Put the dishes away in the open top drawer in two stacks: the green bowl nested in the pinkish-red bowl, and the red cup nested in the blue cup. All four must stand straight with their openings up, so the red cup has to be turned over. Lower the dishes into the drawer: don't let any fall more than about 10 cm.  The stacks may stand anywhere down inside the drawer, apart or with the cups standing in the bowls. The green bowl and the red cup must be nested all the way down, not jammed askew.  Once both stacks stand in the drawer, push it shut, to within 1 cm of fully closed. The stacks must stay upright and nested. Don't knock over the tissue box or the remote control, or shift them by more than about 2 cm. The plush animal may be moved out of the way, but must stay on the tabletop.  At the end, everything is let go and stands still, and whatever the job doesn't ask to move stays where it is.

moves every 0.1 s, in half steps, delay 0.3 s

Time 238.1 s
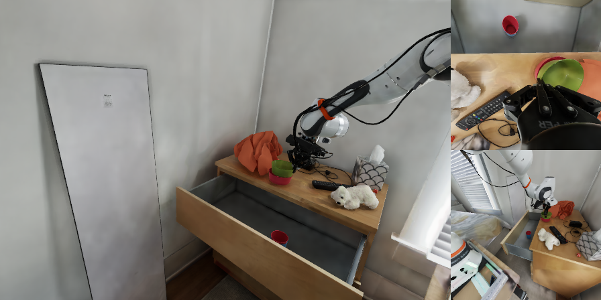C520 R589610481485598512426481565003e633487376

R498516505
R498514505
R500514506501498497524
R500514506501498497524
R500514506501498497522
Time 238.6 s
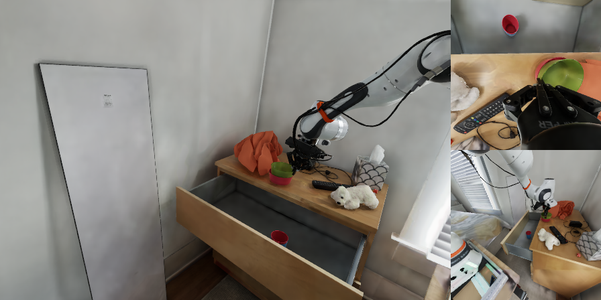C520 R588612481485598512426481565003e633489377

R500512506500500500511
R499506504
R499502504
hold
hold
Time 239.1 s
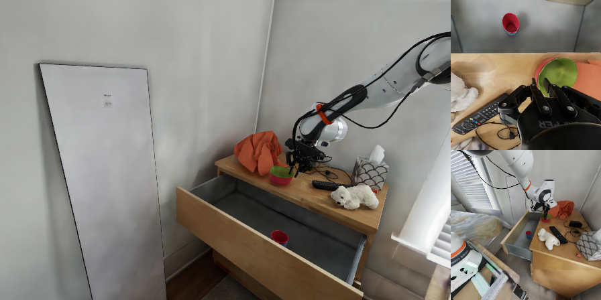C520 R588613481486598512426481564027e633489378

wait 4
R499502498
R499506498
R497514499
R496518501
R495518504
R494518506
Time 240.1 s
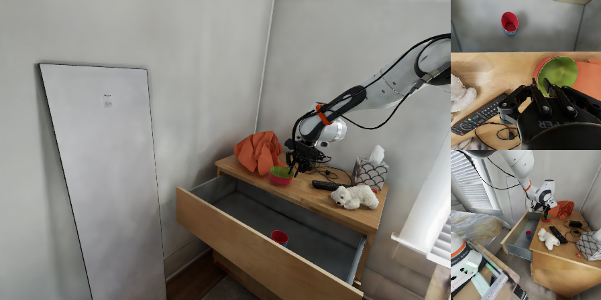C520 R588614482485598512426481564026e633490378

R494518506
R493518509
R493516509
R493514509
R492508507
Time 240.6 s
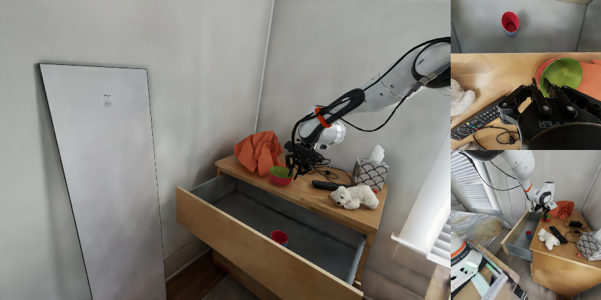C520 R588617482485598511426482565026e633492380

R494506506
R494502506
R494502506
R496500506504500499474
R495502504504500499474
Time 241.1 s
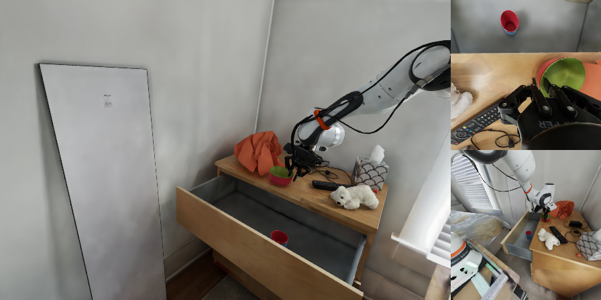C520 R588619482485598511426482565026e633493381

R497502503502500499477
R501502502501500497488
hold
hold
hold
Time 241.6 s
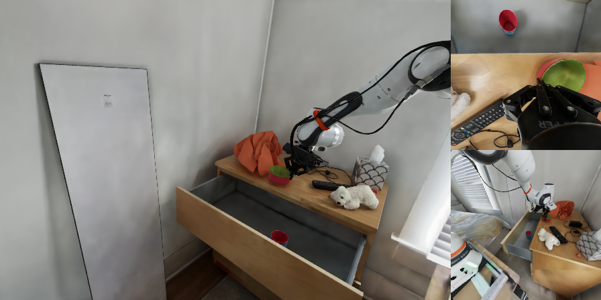C520 R587619483485598512426481564003e632494381

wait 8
R499488498
R499476498
R494448494
R488422491
R462408475
R441408457
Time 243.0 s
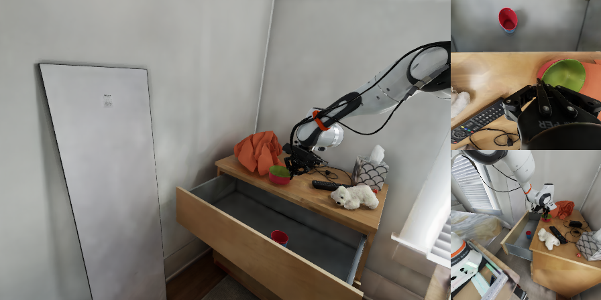C520 R587619483486598513426481564003e631493380

R420432441
R412458429494498502498
R415478426494498502498
R443488439494500500498
R445490445
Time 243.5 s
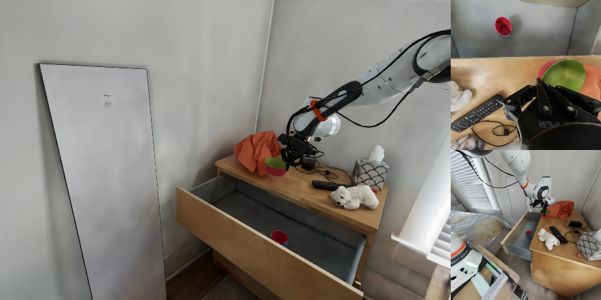C520 R578608482486598515426480564003e628488376

R442488448
R432488445
R447486453
R446490453
R444496454500498500498
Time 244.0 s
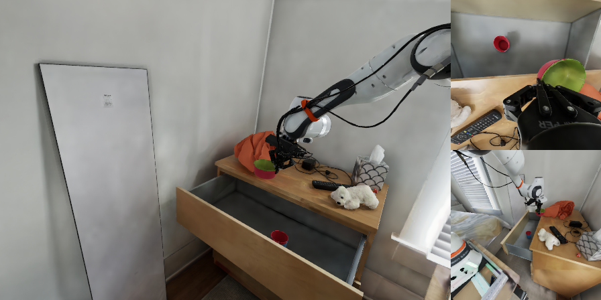C520 R564608473486598512426481564003e623487374

R442500455
R443522458
R447546463
R458554472
R471570483
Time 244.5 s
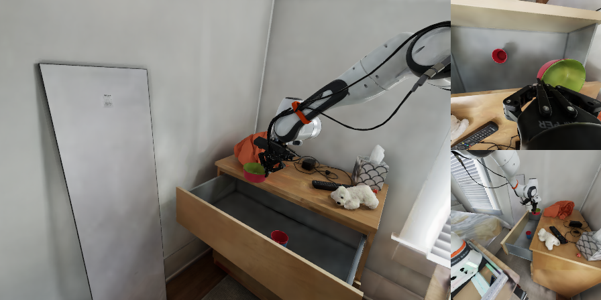C520 R552610465486598511425482564003e617488372

R480580490
R483586495
R485564501
R480566505
R477568508
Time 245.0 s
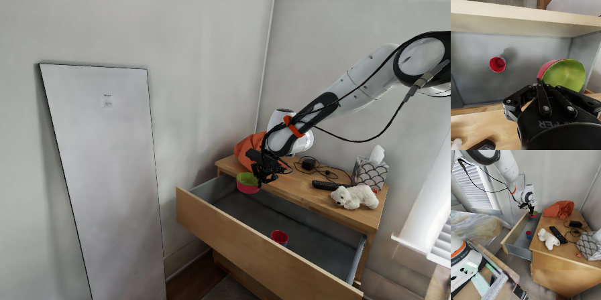C520 R546622460486598511425483564003e612492374

R475578507
R477562506
R479568507
R480574509
R480582509
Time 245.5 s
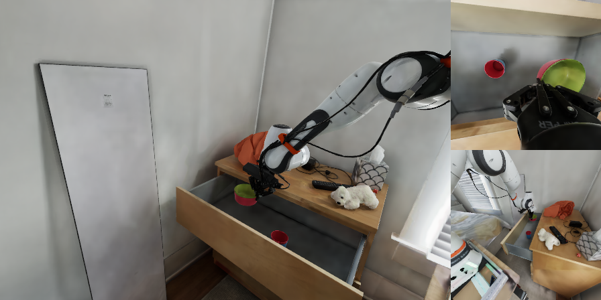C520 R544636458487599511425483564003e608501377

R481566511
R481570511
R483574512
R484584514
R484566514
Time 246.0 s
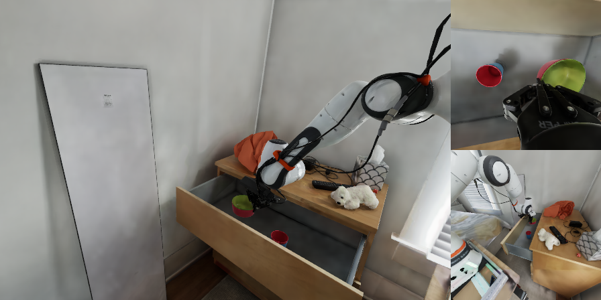C520 R543651457487599511425483563003e605512380

R484568514
R484564514
R484560516
R486556515
R486536515
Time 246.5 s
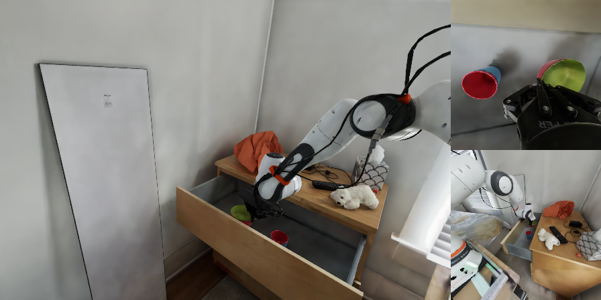C520 R543665457487599511425483563003e603523382

R486530515
R486522515
R488520513
R487520511
R489520510
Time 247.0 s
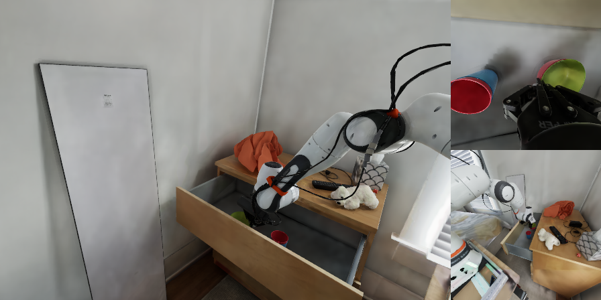C520 R542674457487599511425483564003e601532383

R489518510
R489516512
R489514512
R489510510
R491504510
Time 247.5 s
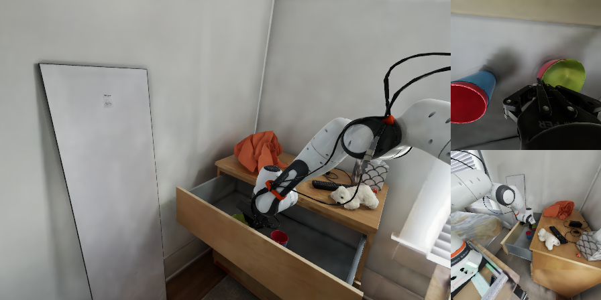C520 R542678457487599511425483564003e601536383

R492504507
R494504506
R493504505501500502524
R493504505501500502524
R495504504501500502521
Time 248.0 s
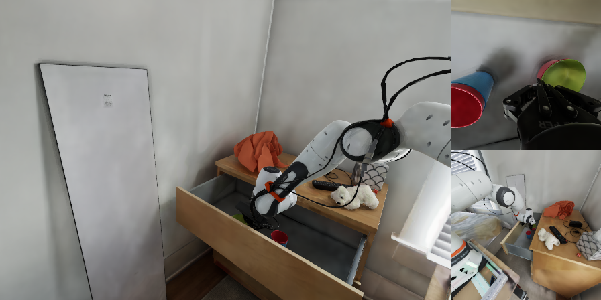C520 R542679458487598512425482564003e601538383

R495502504501500502511
R497500503
hold
hold
hold
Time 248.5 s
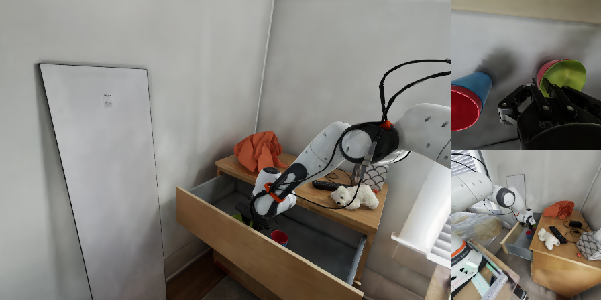C520 R541680459486598512425482564027e601539383

hold
hold
hold
hold
hold
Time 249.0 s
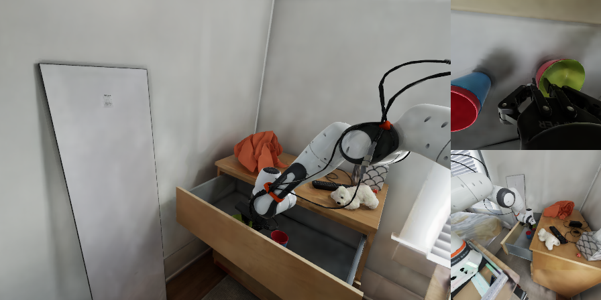C520 R541680459486598512425481564027e601539382

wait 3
R503486497
R504474494
R508442487
R512410479
R508376461497500499495
R504354444495500498495
R492344422495500498487
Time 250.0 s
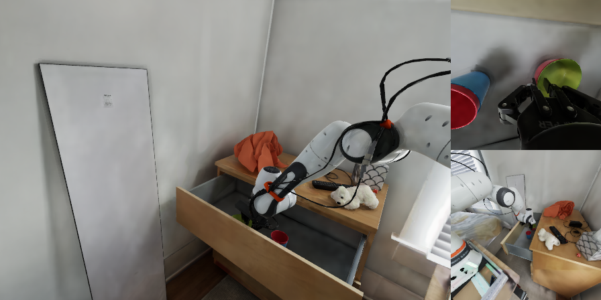C520 R540678460485598513425480563027e601536382

R483344404495502498493
R491386414494504496487
R492390410494504496494
R492390410494506496493
R486388405497506491493
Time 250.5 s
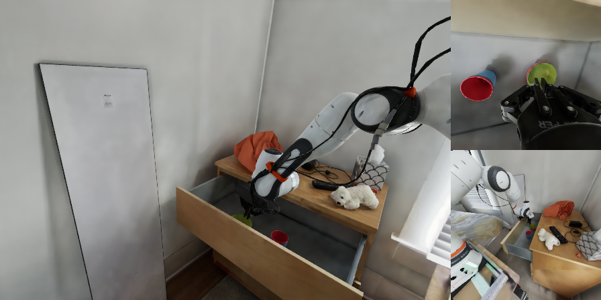C520 R535655454483598514424478561014e600516379

R478388400501508485495
R474410395504508475495
R471434394508508468500
R484458417508508470500
R484476425512508466500
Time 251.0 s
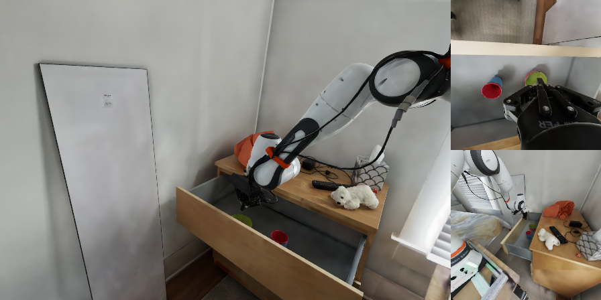C520 R527637442485598515424479561002e596499368

R484486431514510461500
R490490448515510465500
R476496449517510464500
R468508450520510461500
R472542463519508464500
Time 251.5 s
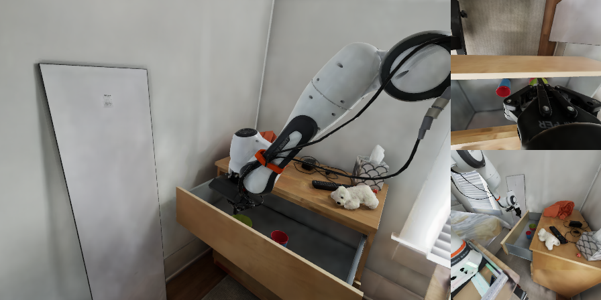C520 R519631425503598521422489562001e584494352

R477570476519508468500
R491564499514506478500
R508574523511506483500
R520578538509506488500
R519558536507506491500
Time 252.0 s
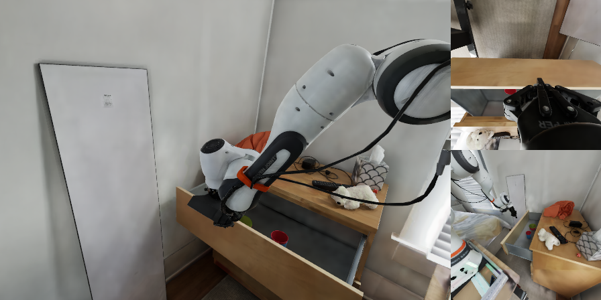C520 R512635413521593529422498563001e575499341

R521546537506504494500
R522536539505504496500
R526522544506504498500
R530512549
R536508555
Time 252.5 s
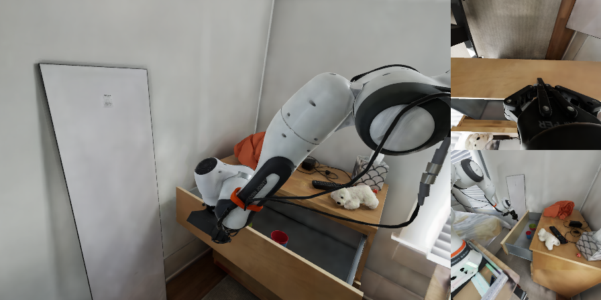C520 R514647416526591531423501563001e570510342

R542504559
R553504566
R568504580
R565504571
R571504577
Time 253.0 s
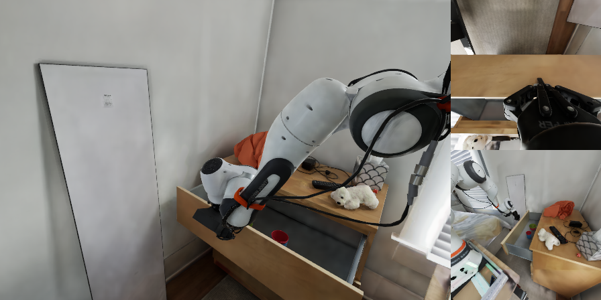C520 R519648423527591532424500565001e571512345

R574504578
R566504568
R569504569
R572504572
R565504566
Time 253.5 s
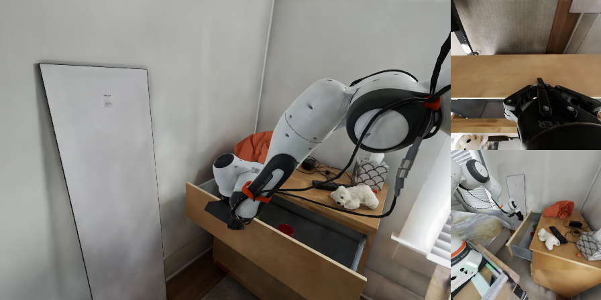C520 R528648435527591532425499566001e574512351

R569504571
R573504574
R568506567
R572506572
R573506576
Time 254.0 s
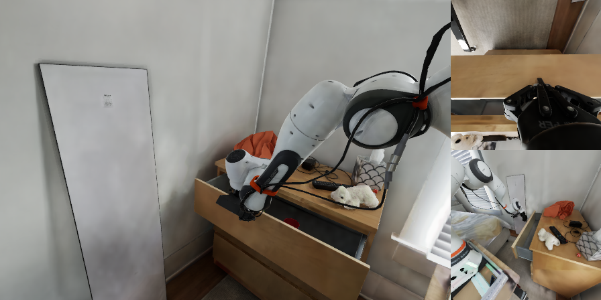C520 R538648447526591532425499566001e577512356

R565506571
R569508576
R570508579
R560508570
R560508568
